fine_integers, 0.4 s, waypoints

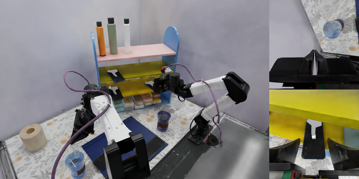R 359 -316 179, 95 -25 -17, -25 -97 2, 84. L 269 337 247, 45 48 -76, -40 -65 -65, 1. Camera -201 457 750, 60 -59 -54, -70 -71 0
35939,-31589,17911,22651,-2649,18992,8437,26885,33742,24653,-23585,7288,-3985,86

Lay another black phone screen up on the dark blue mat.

36419,-31620,14971,22637,-2755,18961,8548,26902,33705,24596,-23594,7294,-3988,0
